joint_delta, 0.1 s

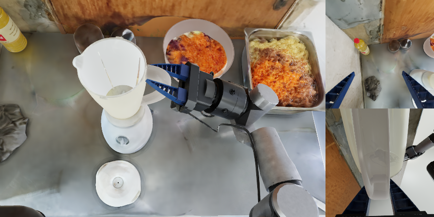R joints -45 -79 50 -73 158 84 -21, 406 -215 406, 14 92 37, -99 14 2, 31. L joints 24 164 39 -55 -31 -71 -94, 537 219 506, 57 -8 -82, -14 -99 0, 101. Camera 156 -211 873, 35 -5 -94, -1 -100 5

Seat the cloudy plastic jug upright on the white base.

R503504501501503504494469
